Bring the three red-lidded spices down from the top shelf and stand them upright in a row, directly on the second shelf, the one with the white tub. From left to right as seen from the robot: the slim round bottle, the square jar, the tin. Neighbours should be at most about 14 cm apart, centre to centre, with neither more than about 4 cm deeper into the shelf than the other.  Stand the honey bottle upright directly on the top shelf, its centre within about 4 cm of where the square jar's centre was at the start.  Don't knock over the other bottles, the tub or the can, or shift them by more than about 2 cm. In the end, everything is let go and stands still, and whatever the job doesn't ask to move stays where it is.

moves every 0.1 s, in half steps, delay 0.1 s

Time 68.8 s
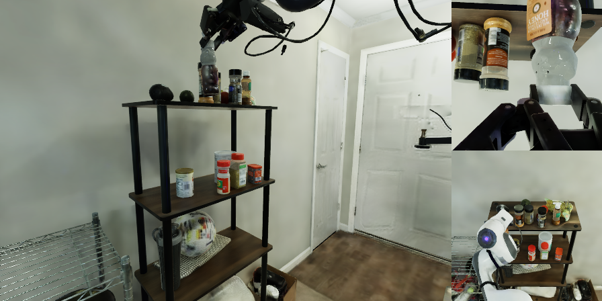C509 R485454417440552561430502429038e622453325

R416470580504482512490
R406498586506484512490
R424502568504490512490
R428504568504492512490
R436502564502494512490
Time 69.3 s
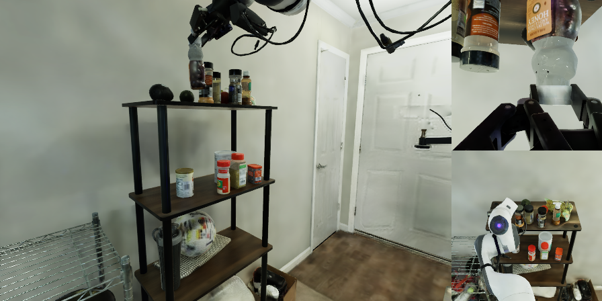C509 R474451428432549554438502421038e611455331

R441500561502496512490
R453506557502498510490
R463510547502500510490
R473512539502502510490
R481510534502502510490
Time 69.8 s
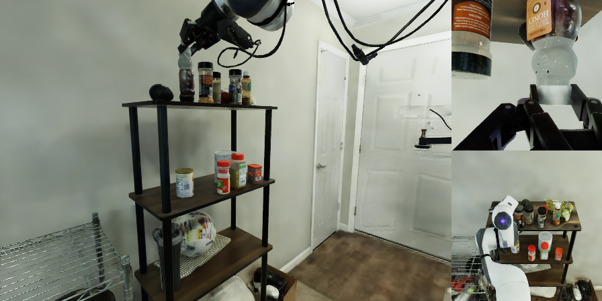C509 R464456435430548552441502419038e601457335

R489504530502504510490
R495502528500504510490
R499500526500504510490
R499502524500504510490
R501506522500502510490
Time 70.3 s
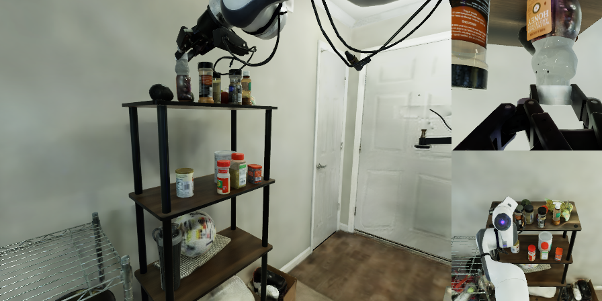C509 R463459436430548553441503419038e599458336

R501506522500502510490
R504504520500502510490
R506502520500504508490
R508502518498504508490
R508502518498504508490
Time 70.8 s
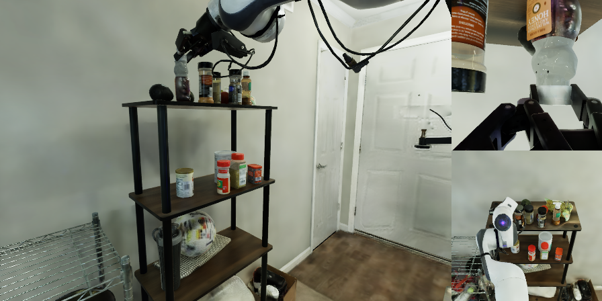C509 R462460437429547553441503419038e598458337

R508502518498504508490
R506502516498504506490
R504502510498502504522
R502502502498500504522
R500502498500500502522
